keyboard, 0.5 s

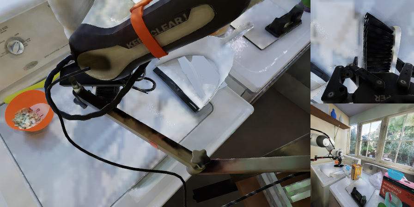R -136 511 322, 2 100 -1, -100 2 1, 84. Camera 533, 0 89 46, 100 0 0

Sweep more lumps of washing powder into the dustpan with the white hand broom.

> d1
